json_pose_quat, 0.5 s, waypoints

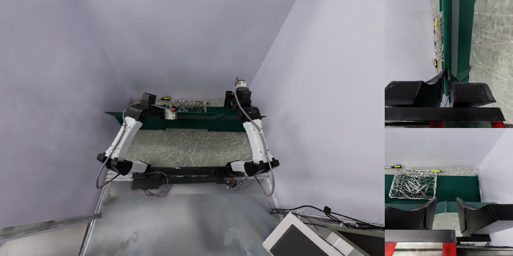R 362 -258 392, 90 -2 -43, -1 -100 1, 50. L 318 143 334, 48 -59 -65, -79 3 -61, 9. Camera -173 5 965, 51 -3 -86, -2 -100 3
{"right": {"position": [0.362, -0.258, 0.392], "rotation": [0.009, 0.846, -0.001, 0.534], "gripper": 0.050}, "left": {"position": [0.318, 0.143, 0.334], "rotation": [0.009, -0.558, 0.717, -0.418], "gripper": 0.009}}

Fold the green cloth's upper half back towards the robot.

{"right": {"rotation": [0.009, 0.846, -0.001, 0.533]}, "left": {"position": [0.245, 0.147, 0.303], "rotation": [-0.027, -0.590, 0.717, -0.369], "gripper": 0.000}}
